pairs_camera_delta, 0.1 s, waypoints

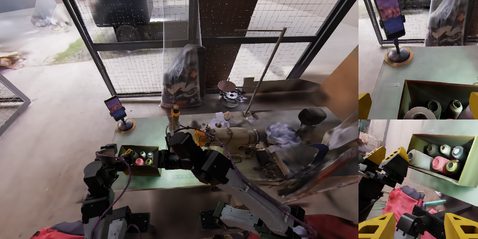R -74 155 555, -70 14 70, 71 20 67, 41. L -287 152 660, -4 -54 84, 100 -5 2, 91. Camera 1196, -2 -64 -77

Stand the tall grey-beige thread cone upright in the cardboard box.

done
